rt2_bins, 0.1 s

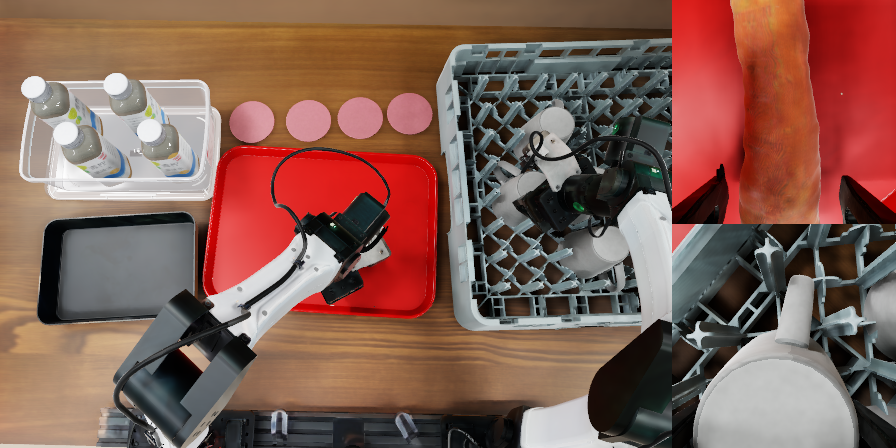R 389 -301 105, 30 29 -91, 66 -75 -2, 67. L 263 30 24, -1 1 -100, -87 -49 0, 55. Camera 145 5 880, 23 2 -97, 2 -100 -2

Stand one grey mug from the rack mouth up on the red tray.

0 128 128 128 128 128 128 185 128 128 128 128 128 128 105
